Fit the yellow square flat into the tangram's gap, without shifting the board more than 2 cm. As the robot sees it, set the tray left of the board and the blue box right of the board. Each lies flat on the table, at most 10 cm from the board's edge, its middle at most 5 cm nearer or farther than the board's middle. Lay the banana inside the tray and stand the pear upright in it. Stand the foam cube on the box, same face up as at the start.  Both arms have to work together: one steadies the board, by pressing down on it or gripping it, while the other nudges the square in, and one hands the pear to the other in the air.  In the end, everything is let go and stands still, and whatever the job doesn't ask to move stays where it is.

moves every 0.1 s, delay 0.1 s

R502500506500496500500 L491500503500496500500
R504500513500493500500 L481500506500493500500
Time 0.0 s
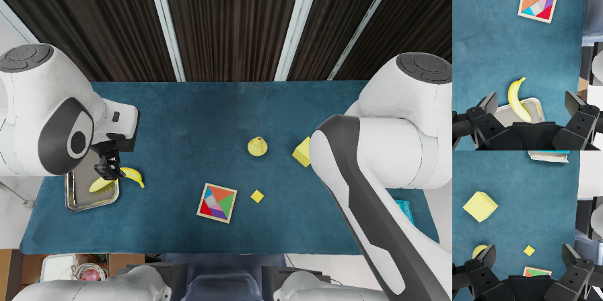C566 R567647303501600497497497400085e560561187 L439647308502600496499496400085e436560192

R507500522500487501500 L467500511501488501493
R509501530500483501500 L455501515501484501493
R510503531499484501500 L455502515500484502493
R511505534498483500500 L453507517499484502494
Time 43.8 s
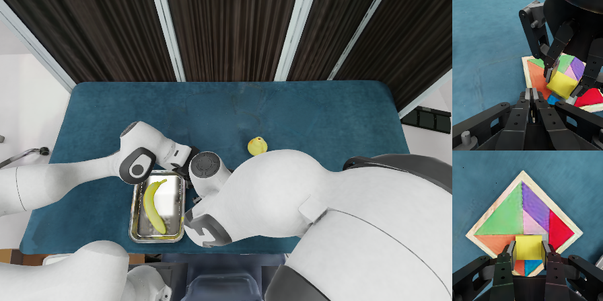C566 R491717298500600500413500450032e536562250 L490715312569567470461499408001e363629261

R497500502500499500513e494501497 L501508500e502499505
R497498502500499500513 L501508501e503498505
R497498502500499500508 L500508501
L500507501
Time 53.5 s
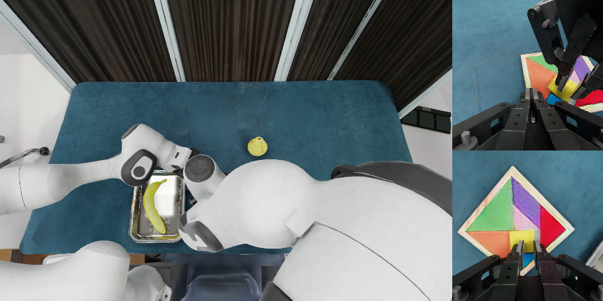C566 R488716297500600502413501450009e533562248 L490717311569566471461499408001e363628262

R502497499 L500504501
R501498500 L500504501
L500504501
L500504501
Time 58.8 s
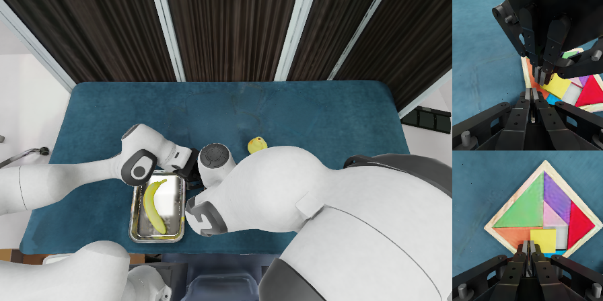C566 R495716304500600500414500450002e535563250 L490717311569566471461499408001e364628262

R506504493 L500504501
R506504493 L500504501
R506504493 L500504501
R503504491 L500504501
R500504490 L500504501
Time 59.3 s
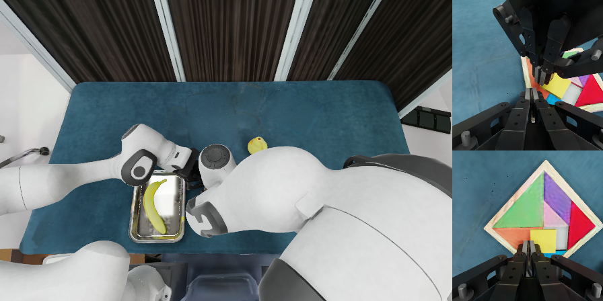C566 R496717304499600501414499450002e535563250 L490717311569566471461499408001e364628262

R500504490 L500504501
R498504489 L500504501
R496504487 L500504501
R494504486 L500504501
R492504485 L500504501
R490504484 L500504501
R489504483 L500504501
R490504484 L500504501
R491504486 L500504501
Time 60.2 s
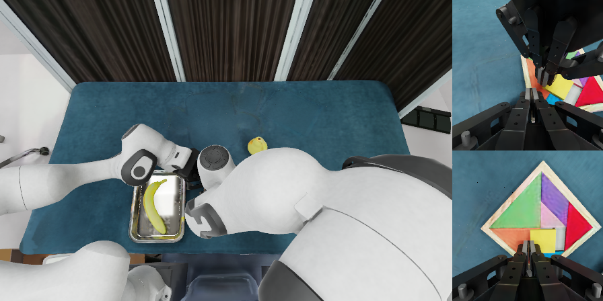C566 R495717303499600500414499449002e535562250 L490717311569566471461499408001e364628262

R493504487 L500504501
R494504488 L500504501
R494504488 L500504501
R494504488 L500504501
R494504489 L500504501
R494504489 L500504501
R494504489 L500504501
R494504489 L500504501
R494504489 L500504501
R494504489 L500504501
R494504489 L500504501
R494504489 L500504501
R494504489 L500504501
R494504489 L500504501
R494504489 L500504501
R497504494 L499504501
R500504500 L499504501
R500504500 L500504501
R500504500 L499504501
R500496500 L500504501
R500488500 L500504501
R500488500 L499504501
R500488500 L500504501
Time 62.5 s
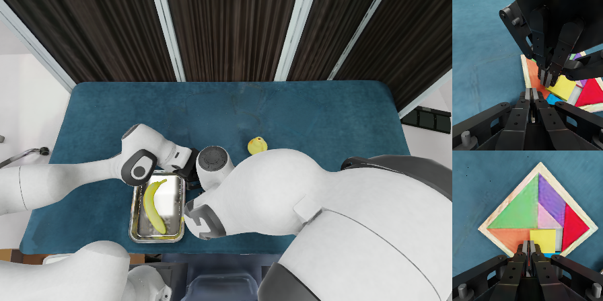C566 R494716302499600500414499448002e535562250 L490717311569566471461499408001e364628262

R504489501 L499504501
R508490503 L500504501
R510490504 L499504501
R511491503 L499504501
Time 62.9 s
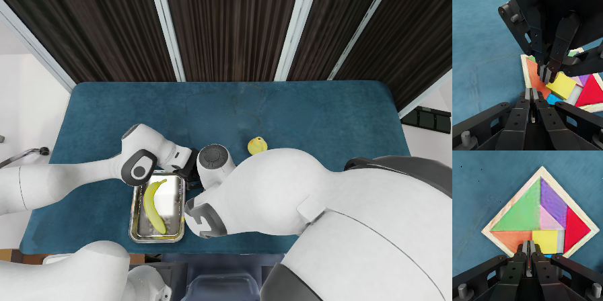C566 R496716302500600499414499449002e535562250 L490717311569566471461499408001e364628262

R509491502 L499504501
R506491501 L499504501
R503491502 L499504501
R502490502 L499504501
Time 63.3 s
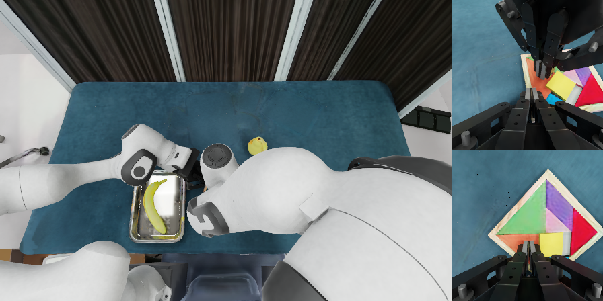C566 R498716302501600498413500451002e536562250 L490717311569566471461499408001e364628262

R501490503 L499504501
R501490503 L500504501
R501491503 L499504501
R502496501 L499504501
R502501500 L500504501
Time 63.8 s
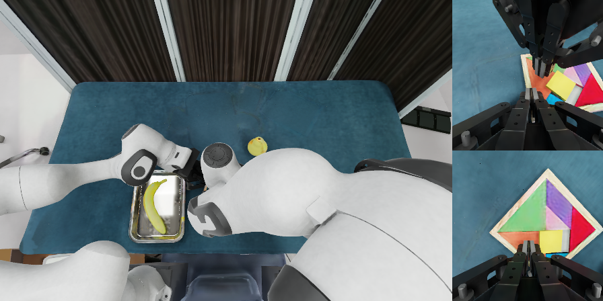C566 R498715303500600499413499450002e537561249 L490717311569566471461499408001e364628262

R502506499 L499504501
R501509500 L499504501
R500511501 L499504501
R499512502 L499504501
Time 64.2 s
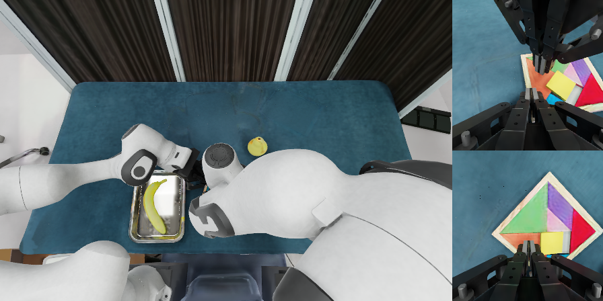C566 R499714302500600499413499450002e538561248 L490717311569566471461499408001e364628262

R498512502 L499504501
R497511503 L499504501
R496511503 L499504501
R496511503 L499504501
R496511503 L500504501
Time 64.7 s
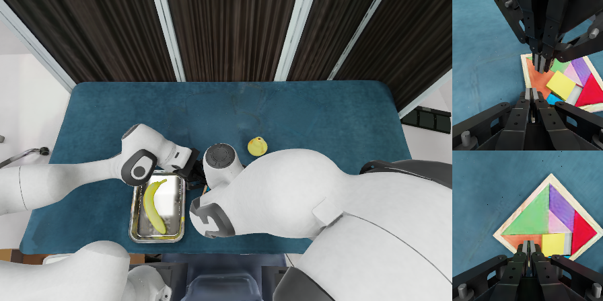C566 R499715302500600499413499450002e538561249 L490717311569566471461499408001e364628262

R496511502 L499504501
R496509502 L499504501
R496505502 L499504501
R496501503 L499504501
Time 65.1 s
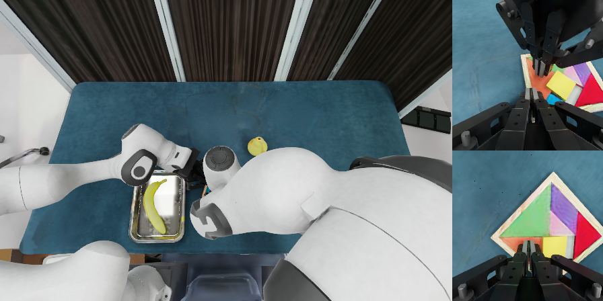C566 R499717302500600500414500449002e536562250 L490717311569566471461499408001e364628262

R497498503 L499504501
R497498503 L499504501
R497498503 L499504501
R498499502 L499504501
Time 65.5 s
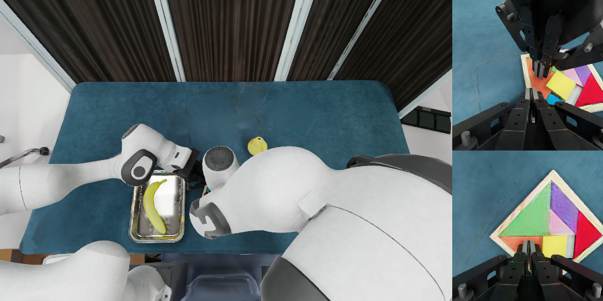C566 R498717303500600500414500449002e536562251 L490717311569566471461500408001e364628262

L499504501
R502500497 L499504501
R502500496 L499504501
R502499497 L499504501
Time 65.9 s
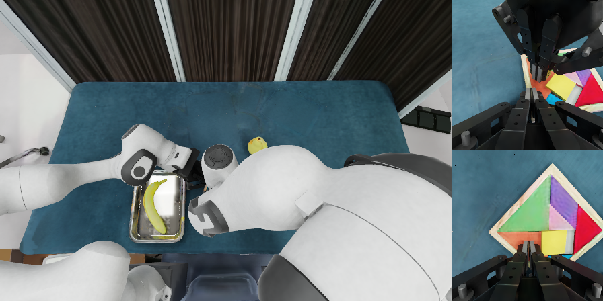C566 R498718303500600500414500450002e535563251 L490717311569566471461500408001e364628262

R502499497 L499504501
R502499497 L499504501
R502499497 L499504501
R502499498 L499504501
R502499498 L499504501
R498499495 L499504501
R495499493 L499504501
R493499492 L499504501
R491499491 L499504501
R489499490 L499504501
R488499489 L499504501
R487499489 L499504501
R487499489 L499504501
R486499489 L499504501
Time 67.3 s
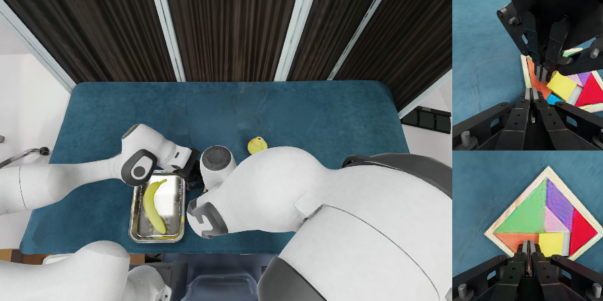C566 R497718302500600499414499448002e535563251 L490717311569566471461500408001e364628262

R486499489 L499504501
R487499490 L499504501
R489499492 L499504501
R490499493 L499504501
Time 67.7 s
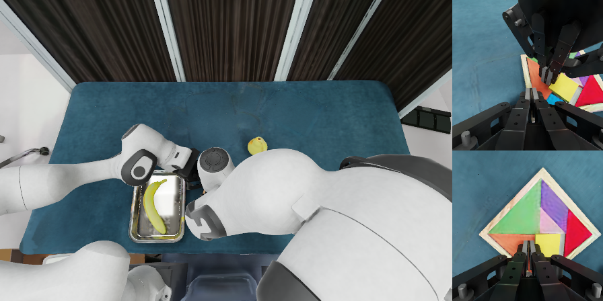C566 R495718301500600499415499448002e534563250 L490717311569566471461500408001e364628262

R491499494 L499504501
R492499495 L499504501
R494499497 L499504501
R497499499 L499504501
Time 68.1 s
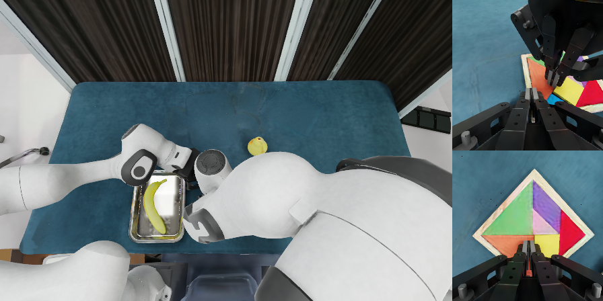C566 R493718300500600499414499449002e534563250 L490717311569566470461499408001e364628262

R498499500 L499504501
R498499500 L499504501
R498499500 L499504501
R498499500 L499504501
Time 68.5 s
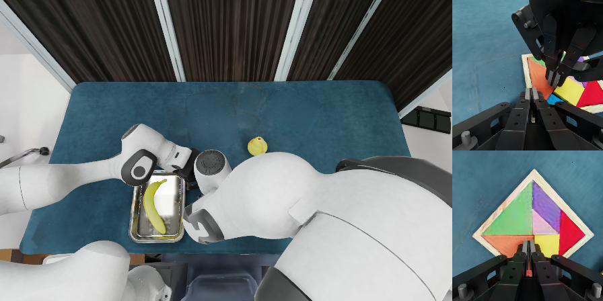C566 R493718299500600499413499450002e534563250 L490717311569566470461499408001e364628262

R498499500 L499504501
L499504501
L499504501
L499504501
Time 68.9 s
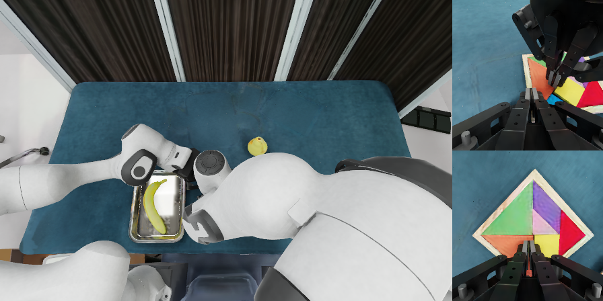C566 R493718299500600499413500450002e534563249 L490717311569566470461499408001e364628262

L499504501
R502499502 L499504502
R504498503 L499504501
R504498503 L499504502
R504498503 L499504502
R504493503 L499504502
R504488503 L499504502
R504488503 L499504502
R504490503 L499504502
R498494500 L499504502
R493498497502501500499 L499504501
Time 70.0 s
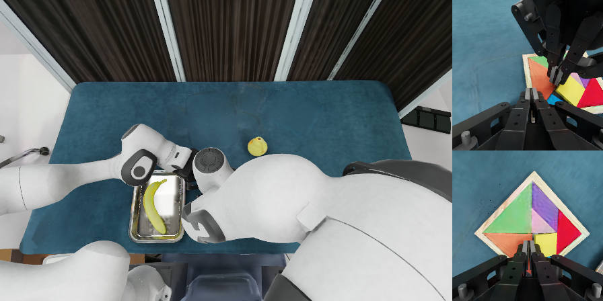C566 R493715299500600498413499450002e535562248 L490717311569566470461499408001e364628262

R493500496 L499504502
R489501494 L499504502
R486502492501501500499 L500504502
R483502491 L500504502
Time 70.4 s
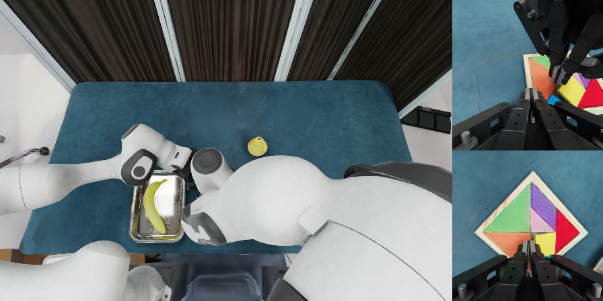C566 R492715299501600499413500451002e535561247 L490717311569566470461499408001e364628262

R484503491 L500504502
R486503492 L500504502
R487503492 L500504502
R488504493 L500504502
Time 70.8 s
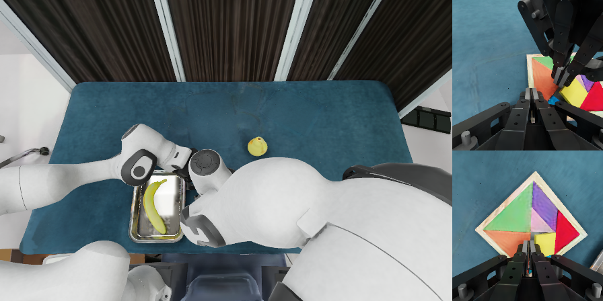C566 R491714299501600500412500453002e535561247 L490717311569566470461499408001e364628262

R488506493 L500504502
R489508493 L500504502
R489511493 L500504502
R489513493 L500504502
R489515493 L500504502
R489518493 L500504502
R489518493 L500504502
R489517493 L500504502
R489516493 L500504502
R488515493 L500504502
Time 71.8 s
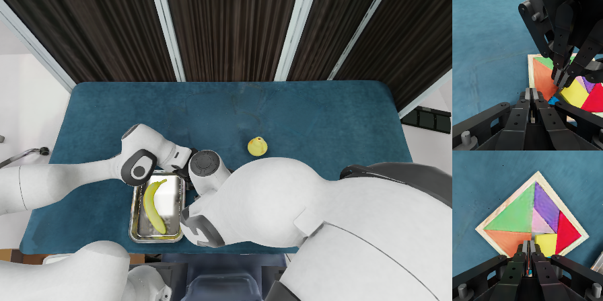C566 R491715298501600500412500453002e534562247 L490717311569566470461499408001e364628262

R488514493 L500504502
R488514493 L500504502
R488514493 L500504502
R488514493 L500504502
R488513493 L500504502
R488513493 L500504502
R488513493 L500504502
R488513493 L500504502
R488513493 L500504502
R488513493 L500504502
R493510495 L500504502
R497508497 L500504502
R500507499 L500504502
R502506500 L500504502
R505504502 L500504502
R507503503 L500504502
R510502504 L500504502
R512501505 L500504502
R512501505 L500504502
R512501505 L500504502
R511501505 L500504502
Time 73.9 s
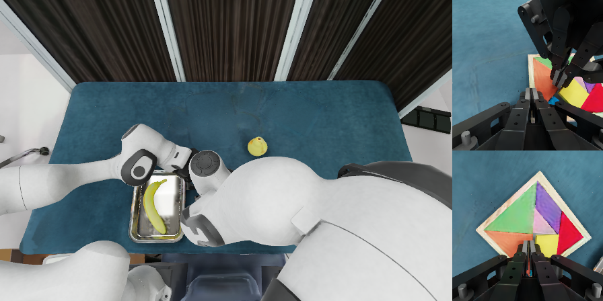C566 R492716299501600500412501453002e534562248 L490717311569566470461499408001e364628262

R511501505 L500504502
R510500505 L500504502
R506499504 L500504502
R502499502 L500504502
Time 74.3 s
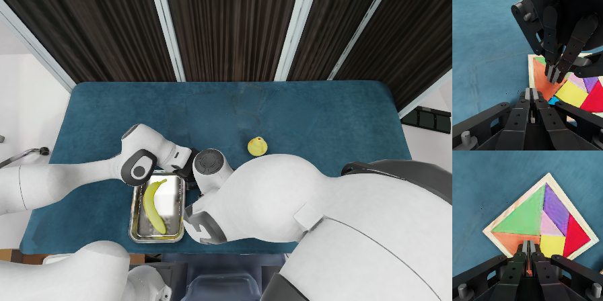C566 R494716300501600499412501452002e535562248 L490717311569566470461499408001e364628262

R498499500 L500504502
R497499499 L500504502
R497500499 L500504502
L500504502
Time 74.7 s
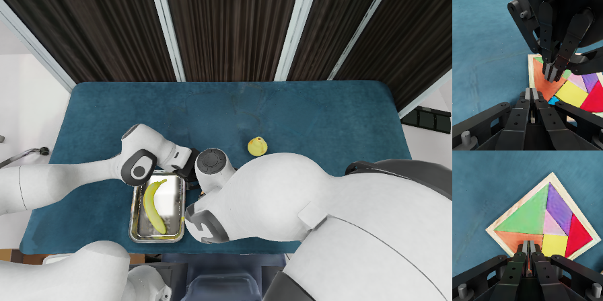C566 R495716300501600500413500451002e535562248 L490717311569566470461499408001e364628262

L500504502
L500504502
L500504502
L500504502
L500504502
R500494500 L500498502
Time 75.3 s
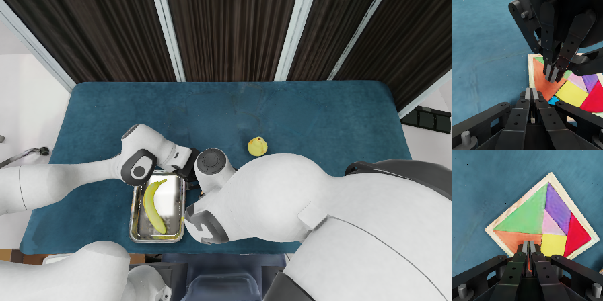C566 R494716300500600500413500451002e536562248 L490717311569566470461499408001e364628262

R500488500 L500491502
R504484499500501500514 L494482505
R509481496500501500507 L487473507
R517476493499500500521 L478460510
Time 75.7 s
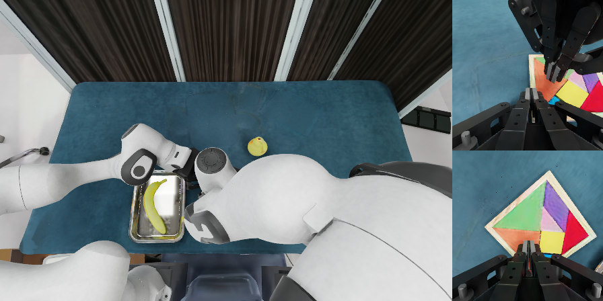C566 R494714300499600500413500451007e537561247 L490716312569566471461499408001e363627261

R523471491499499499510 L469450510
R526463494499496500523 L467452507
R527456499499493502515 L469458503
R526451506498490504513 L479472498
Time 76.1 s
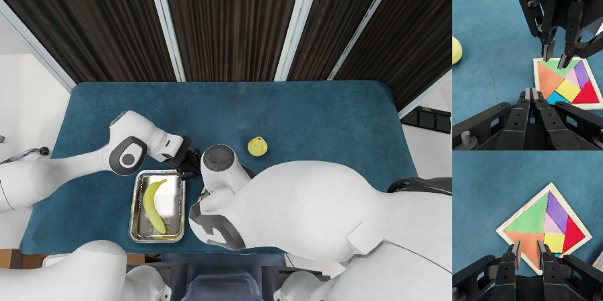C566 R498707299498600499413498452027e545557242 L484705317569566471461500408001e362624257

R525449511498487505500 L489482493
R520456512498488505500 L496489491
R520461515498486507500 L499490490
R520466517498484508500 L499490490
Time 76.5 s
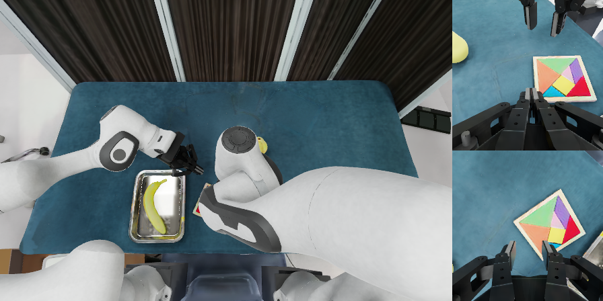C566 R504693302493600498419493442035e558554233 L480702318569567472462500408001e361622253

R522473522497480510508 L499490490
R524476527497478511508 L499491492
R525482531498477512513 L498492494
R524486532498477513506 L497495497
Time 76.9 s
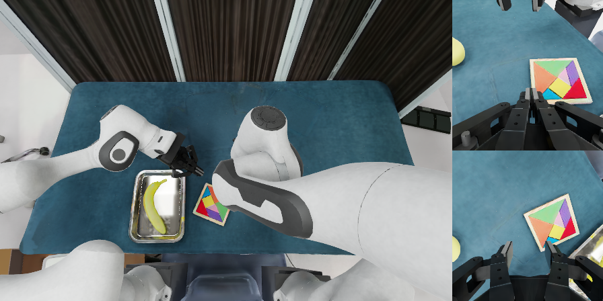C566 R511685308482598494433484428043e565553230 L481701317568567470460499408001e361621252

R523490532499477513509 L498497499
R522494532500477513500
R521499534501478513509
R521503535501478512505 L503500501
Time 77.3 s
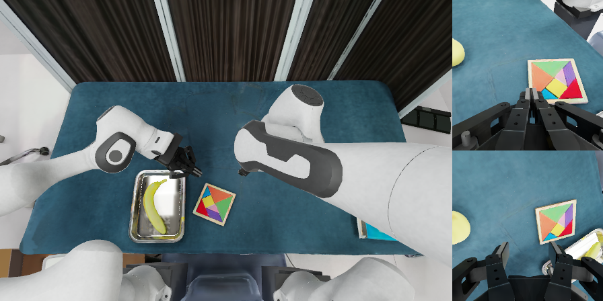C566 R518681316468594490454475415053e568553232 L479700316569567471461499408001e360621250

R521506537502477511509 L503500501
R522507538502477511505 L503500501
R523508539503477511509 L503500502
R524509540504478511505 L503500502
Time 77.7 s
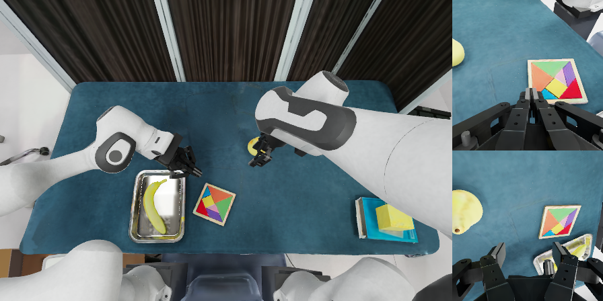C566 R524680324455588485478473406062e564554238 L479700316569567471461499408001e360621250

R527512540504479512509 L503500502
R528515539505479512505 L502500502
R530520539505479513509 L502500502
R530524539506479513505 L501500502
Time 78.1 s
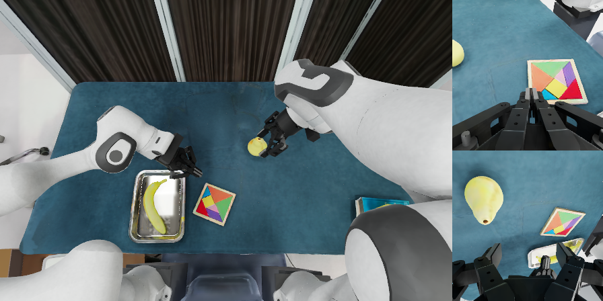C566 R531681334445581481502479402071e556558250 L480700315568567470461499408001e360621250

R529531538506480513509 L501500502
R526535536506481513505 L501500503
R518532528504485509500 L500500503
R514532523502487507500 L500500503
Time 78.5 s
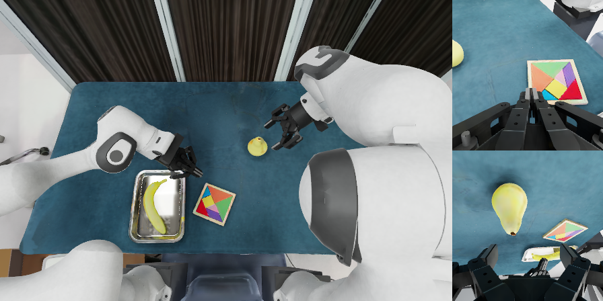C566 R539686343436574478521490403080e551566265 L480700315568567470461499408001e360621250

R510529519501489505500 L501500502
R507525516501491505500e502529534
R507522514501492505500e504526529
R508519512501493504500
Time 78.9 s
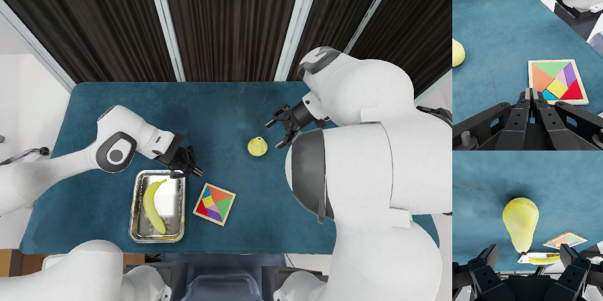C566 R542694348434570475530495405080e550574276 L480700316569566470461499408001e360622251

R507516510500494504505
R506515508500495503505
R505514507499496502505
R504514506499496502500
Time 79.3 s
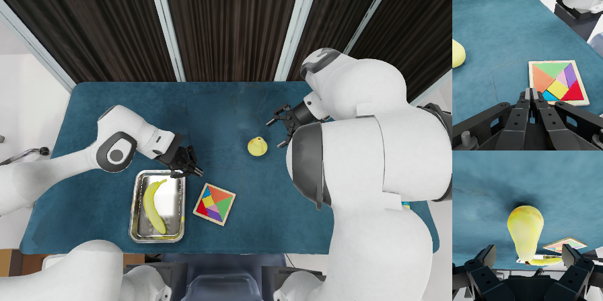C566 R543697350432568475534499406085e551578280 L480699316569566470461499408001e360622251

R504514506499496502500
R504513505499496502500
R504511504498497501500
R503508503498497501500
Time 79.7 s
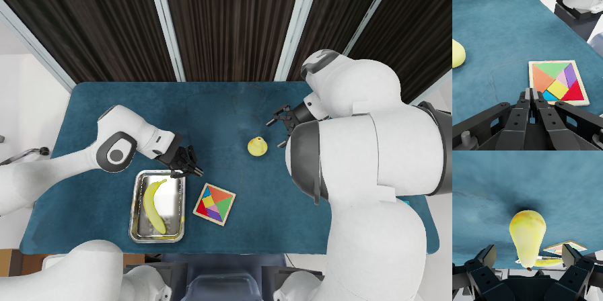C566 R544700351431567474536501407085e552580282 L480699316569566470461499408001e360622251

R502506502498498500500
R502505502
R502505501
R502505501
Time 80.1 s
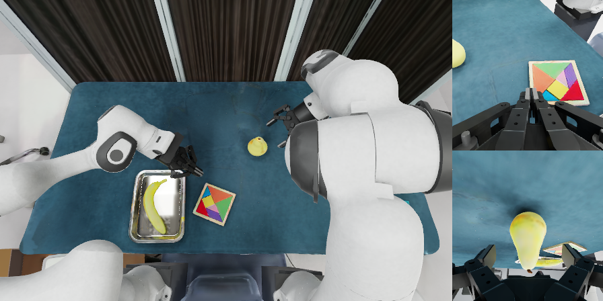C566 R544700351431567474536501407085e552581283 L480699316569566470461499408001e360622251

R502505501
R502504500
R502501500
hold
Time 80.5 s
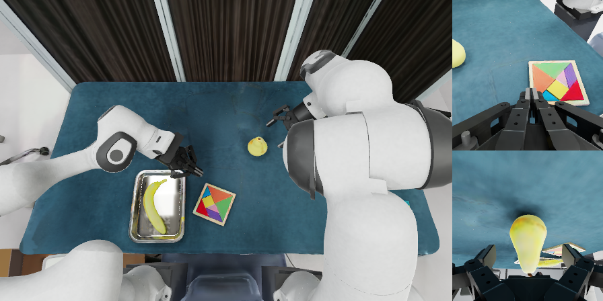C566 R544702352431567472537500407085e552583285 L480699316569566470461499408001e360622251

R501497499
R501497498
R500498498
R500498498
R500498498
R500498498
R500498498
R492505495 L499493505501497503514
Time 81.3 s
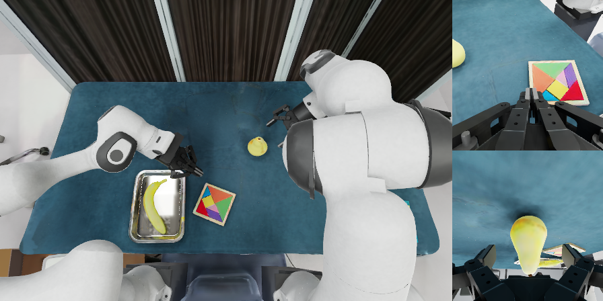C566 R544702352431567472537500407085e551583285 L480700316569566470461499408001e360622251

R484513492 L499485510501495505506
R475522488 L499473517502492508518
R468530486 L498464522502489511507
R471529489 L496469519502491511511
